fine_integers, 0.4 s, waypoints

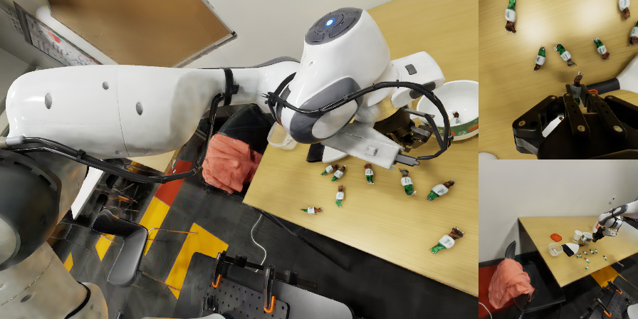R 522 -410 120, 5 0 -100, 49 87 2, 19. Camera 214 -519 636, 38 71 -59, 25 -69 -67
52220,-41045,12028,7875,29927,181,1917

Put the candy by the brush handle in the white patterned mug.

60956,-48028,12769,9890,29074,-408,0
